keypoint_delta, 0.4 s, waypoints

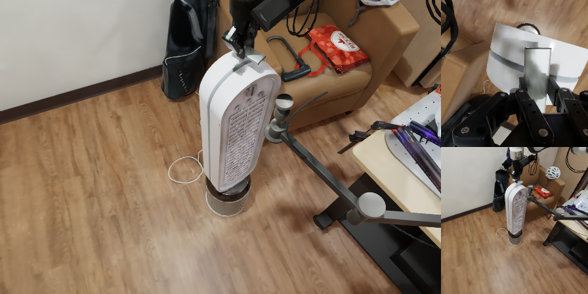R 63 546 537, 6 100 4, -63 6 -77, 31. Camera 946, 1 89 45, 100 -1 0

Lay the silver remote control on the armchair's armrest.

R545530648480502471515498521
